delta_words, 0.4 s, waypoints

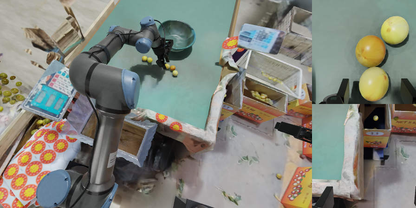R 452 413 107, 13 87 47, 95 2 -31, 87. L 146 817 644, 47 87 -18, -35 -1 -94, 58. Camera 1240, 9 91 39, 100 -9 0

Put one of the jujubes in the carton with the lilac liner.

R open 1 L right 6 down 12 near 2 tipaway 0 close 58
